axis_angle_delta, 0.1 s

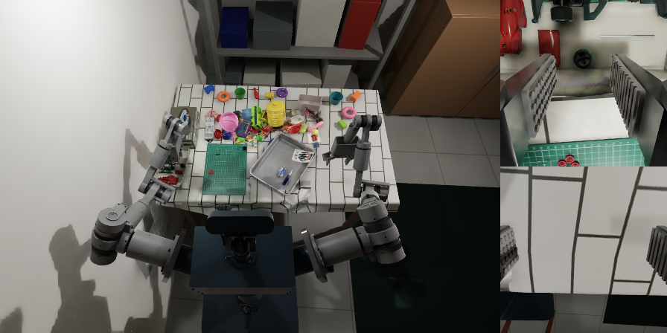R 450 -417 127, -1 0 -100, 2 -100 0, 81. L 510 346 88, 2 11 -99, 99 -10 1, 37. Camera -200 -37 1321, 47 2 -88, 0 -100 -2

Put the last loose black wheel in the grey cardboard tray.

right position: 0.0 0.0 0.0
left position: 0.1 -0.4 0.0; rotation: -0.12 0.08 -0.99 0.9; gripper: 3.9
